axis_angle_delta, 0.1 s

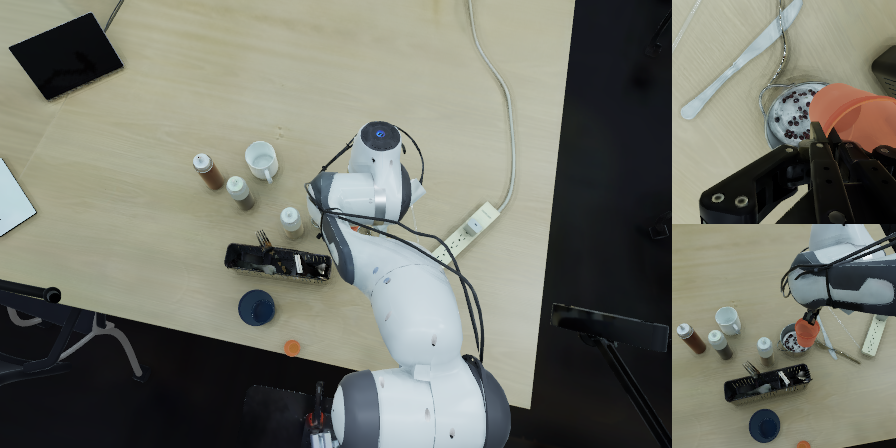R 624 124 168, -10 5 -99, -77 63 11, 5. Camera 286 120 1284, 25 4 -97, 16 -99 0

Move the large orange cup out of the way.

position: -3.6 -2.3 -0.4; rotation: 0.03 -0.21 0.98 6.6; gripper: 0.0
